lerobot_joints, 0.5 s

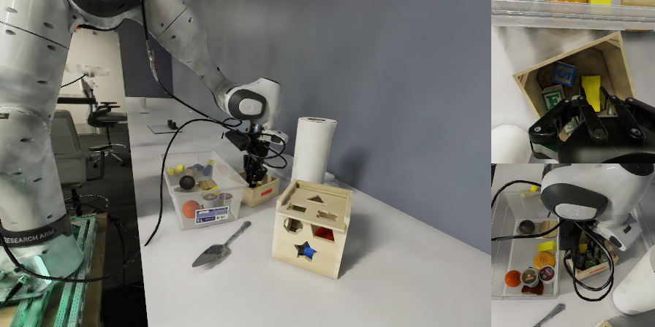R joints 12 18 -10 -116 10 129 -1, 569 42 31, -9 8 -99, 4 100 8, 28. Camera 205 -629 374, 43 84 -33, 90 -44 5
{"j1.pos": 12.0, "j2.pos": 18.0, "j3.pos": -9.8, "j4.pos": -116.2, "j5.pos": 9.6, "j6.pos": 128.6, "j7.pos": -1.1, "grip.pos": 32}

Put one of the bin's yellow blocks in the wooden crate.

{"j1.pos": 12.1, "j2.pos": 18.1, "j3.pos": -9.8, "j4.pos": -116.2, "j5.pos": 9.0, "j6.pos": 128.5, "j7.pos": -1.0, "grip.pos": 48}
